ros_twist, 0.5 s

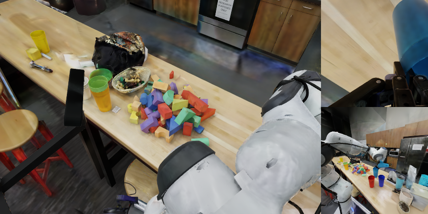R 435 -182 205, 25 28 -93, -65 76 5, 5. Camera -196 -18 871, 61 31 -73, 44 -90 -1

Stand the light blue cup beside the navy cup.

twist: {linear: {x: -0.001, y: 0.000, z: -0.064}, angular: {x: 0.00, y: 0.00, z: 0.00}}
gripper: {position: 0.000}
